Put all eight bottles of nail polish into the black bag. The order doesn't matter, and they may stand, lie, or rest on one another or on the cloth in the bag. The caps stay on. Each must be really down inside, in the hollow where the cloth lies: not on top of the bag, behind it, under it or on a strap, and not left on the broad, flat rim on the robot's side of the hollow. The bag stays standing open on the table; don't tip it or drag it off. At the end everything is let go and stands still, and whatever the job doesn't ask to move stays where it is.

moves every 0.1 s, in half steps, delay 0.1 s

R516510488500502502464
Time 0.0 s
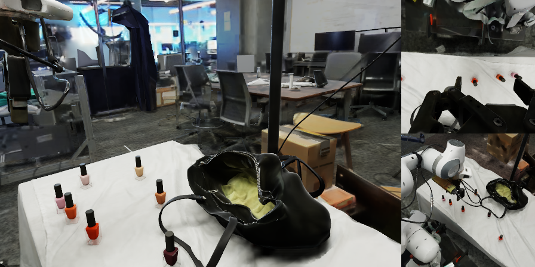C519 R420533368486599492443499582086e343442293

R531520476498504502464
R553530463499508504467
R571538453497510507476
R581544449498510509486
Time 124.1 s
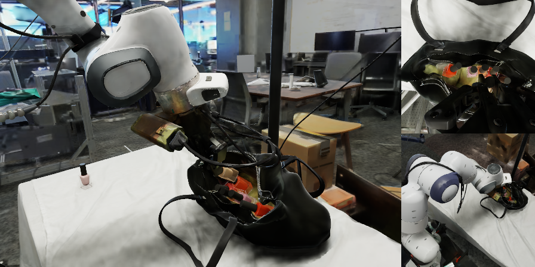C519 R507571390531593521443500582017e402449333

R528536522497504507490
R527528518499504504490
R522520515
R522518514
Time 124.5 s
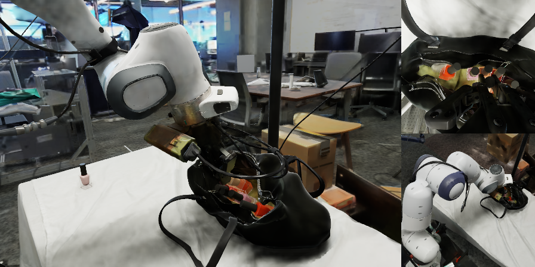C519 R512578393531593520444501583017e408454337

R519516510
R518512508
R514510507
R514508507
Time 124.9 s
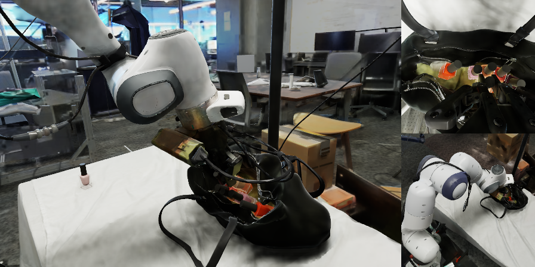C519 R515580394531593520444501583017e411456339

R512508508
R512508506499502506490
R507506505499502506490
R503504503
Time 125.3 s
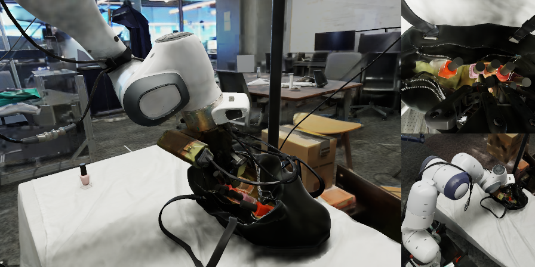C519 R518581395531593520444501583017e413458340

hold
R496500501
R494500501
R496498499
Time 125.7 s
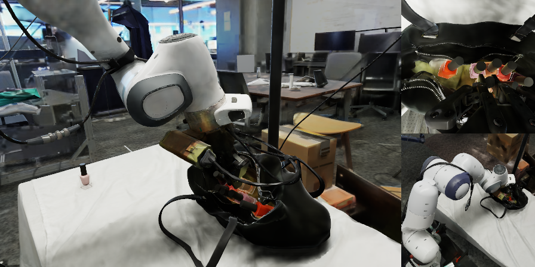C519 R518582395530593520444500583017e414459340

hold
hold
hold
hold
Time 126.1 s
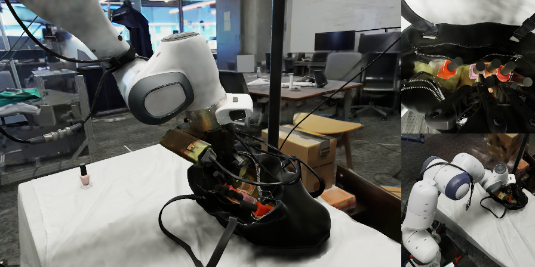C519 R518582395529594520444500583017e414459340

hold
R498498500500500500514
R498498500500500500508
R498498500500500500508
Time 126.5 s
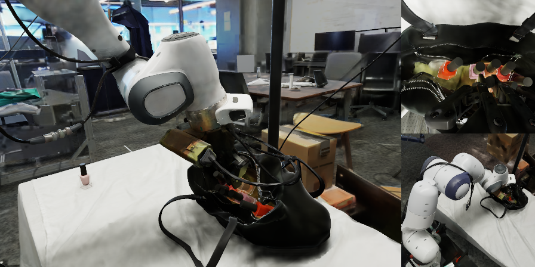C519 R518582395529594520445500583020e414459340

hold
hold
hold
hold
